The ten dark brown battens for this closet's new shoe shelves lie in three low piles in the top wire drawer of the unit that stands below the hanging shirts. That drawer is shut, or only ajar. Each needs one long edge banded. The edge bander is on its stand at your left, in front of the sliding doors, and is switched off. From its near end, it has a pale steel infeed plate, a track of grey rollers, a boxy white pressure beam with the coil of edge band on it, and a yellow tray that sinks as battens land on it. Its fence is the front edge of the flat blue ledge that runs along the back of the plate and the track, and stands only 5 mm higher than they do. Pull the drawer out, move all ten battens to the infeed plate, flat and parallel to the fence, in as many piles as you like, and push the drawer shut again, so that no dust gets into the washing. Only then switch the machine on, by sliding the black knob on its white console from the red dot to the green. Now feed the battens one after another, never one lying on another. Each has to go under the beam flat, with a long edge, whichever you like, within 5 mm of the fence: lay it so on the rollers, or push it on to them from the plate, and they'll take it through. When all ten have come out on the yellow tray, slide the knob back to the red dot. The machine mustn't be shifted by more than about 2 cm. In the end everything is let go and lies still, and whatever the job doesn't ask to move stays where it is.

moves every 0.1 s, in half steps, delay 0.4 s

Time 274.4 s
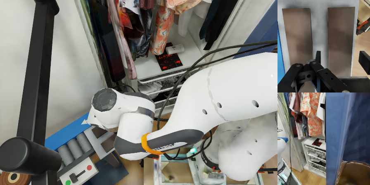C563 R484697302503600501560498420068e580565285

R502502504498500509500
R502504504499500507500
R500504503499500507500
R500502503499498507500
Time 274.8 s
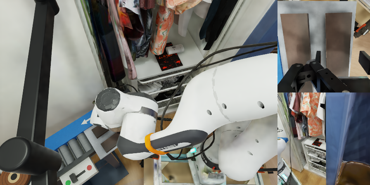C563 R486697303504600501560499420068e581565284

hold
hold
hold
hold
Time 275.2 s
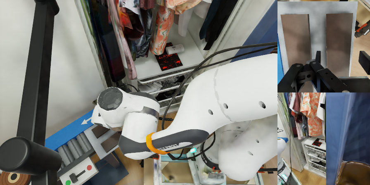C563 R486697303501600500560500420068e582565284

R498500496
R498502496
hold
hold
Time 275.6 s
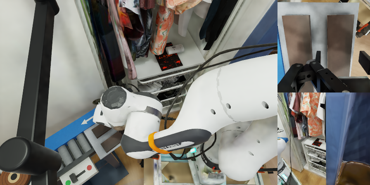C563 R487697304499600500560501420068e584565284

hold
hold
hold
hold
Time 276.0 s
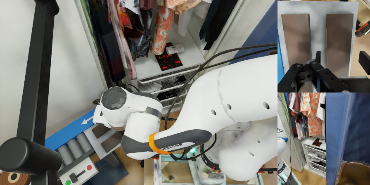C563 R487697303499600500561501421068e584565284

hold
R496520496500498500500
R491538495500494500500
R491538495
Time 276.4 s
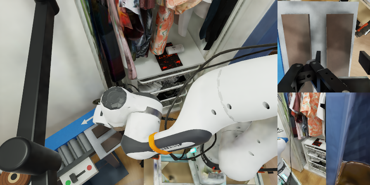C563 R487697303499600500561501420068e584565284

R494530497
R496516502
R496506502
R494500503
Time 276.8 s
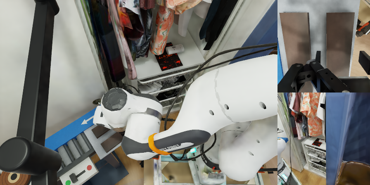C563 R486699302499600500561501421068e582565284

R496500504
R496500504
R496500504501498499460
R497500503501500499460
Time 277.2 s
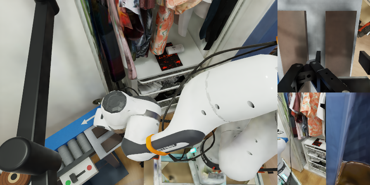C563 R486702302499600499562500421068e579565285

R497500503501500499460
R496500502501500499460
R499500501500502497460
R499500501500502497460
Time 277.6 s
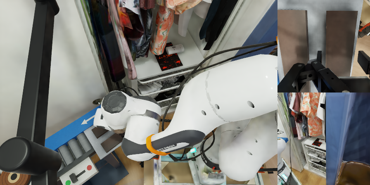C563 R486702302499600500563500422055e579565285

R500500500500502497460
hold
hold
R506500500
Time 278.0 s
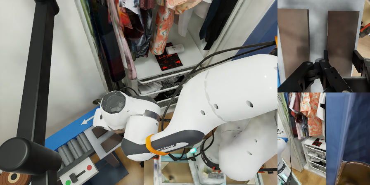C563 R486702302499600500563501422045e579565286

R506500500
R506500500
R506500500
hold
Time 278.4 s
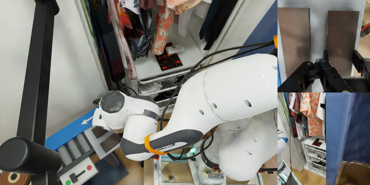C563 R485702302499600500563500422045e578565286

hold
R503482500
R503462500
R500444500
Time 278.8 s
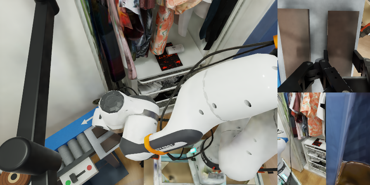C563 R485702302500600500562500422045e578565286

R497428500
R496440499500500506490
R497456497499500507490
R498474496499500507490
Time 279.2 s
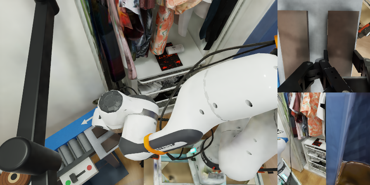C563 R486701302502600500562498422045e579565285

R500484494
R500490494
R500490494
R500490494
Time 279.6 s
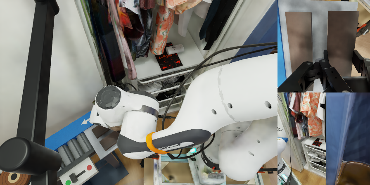C563 R486694303502600501562499422045e583565284

R501492493
R503496494
R503500497
R501502499
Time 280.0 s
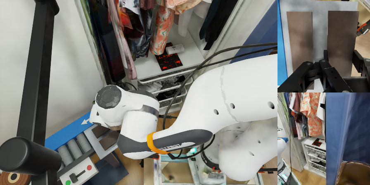C563 R485693303501600501562500421045e584565284

hold
R496502502
R496502502
R494502500
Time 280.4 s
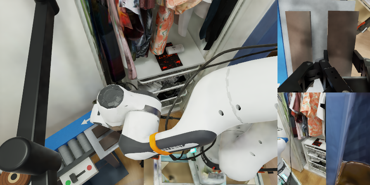C563 R486692302500600500561500421045e586565283

R494502500
R494502500
R497502500
hold
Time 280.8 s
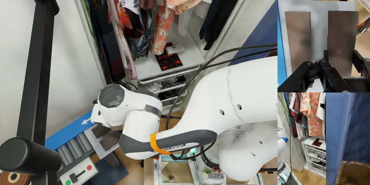C563 R486692302500600500562500422045e587565283

hold
hold
hold
hold
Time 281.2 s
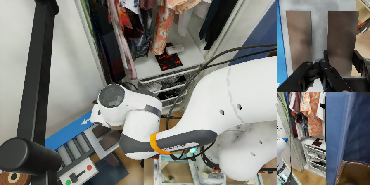C563 R486692302499600500562500422045e587565283

hold
hold
R476500494
R451500488
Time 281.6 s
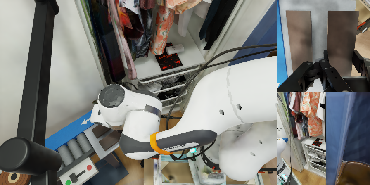C563 R486692302499600500562500422045e586565283

R426498480
R404500474
R397500473
R393504472501506496490
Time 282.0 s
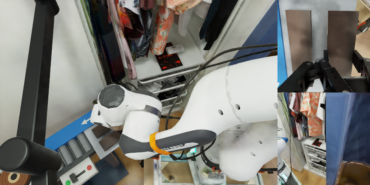C563 R485693302499600500563501422045e584565284

R391504473503506494490
R396504477503506494490
R396502477503506494490
R399500477504506493490
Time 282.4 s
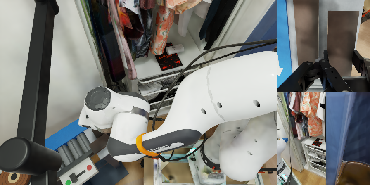C563 R474692298498600499564500423045e577565286

R401498477504506493490
R401496477504506493490
R400496476504506493490
R401496477504506493490
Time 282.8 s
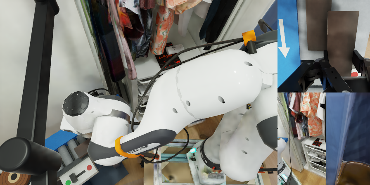C563 R460693295497600498563501422045e565567289

R401498477504506493490
R407500480504506493490
R429500486505506494490
R444512490505506494490
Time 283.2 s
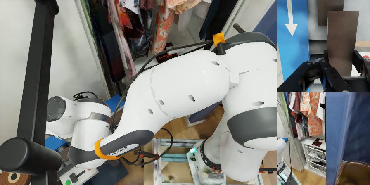C563 R446693291497600498562500422045e554571291

R457518493505506494490
R464522494505504494490
R472514498505504494490
R480512501505504494490
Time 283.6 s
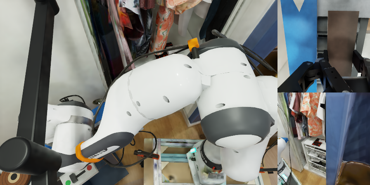C563 R434694287497600498562500422045e544576292

R486510503505506494490
R490510505506506497490
R493510505506506497490
R493504505506506497490
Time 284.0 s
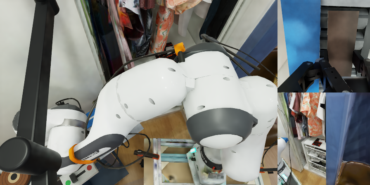C563 R430698286498600498562499422045e539580293

R488502510506504497490
R484500515506504500490
R482500516506504500490
R486498515506504500490
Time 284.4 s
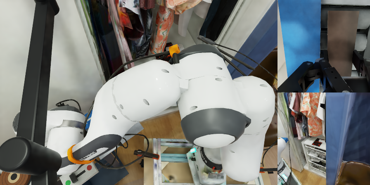C563 R430701286500600498562498422045e536581293

R488498513506504500490
R489496512506504500490
R492496512506504500490
R492496512504504498490
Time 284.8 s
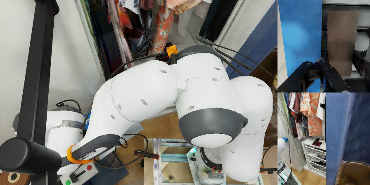C563 R429702286500600498562498422045e536582294

R492496509504504498490
R495496506
R499496501
R503496500
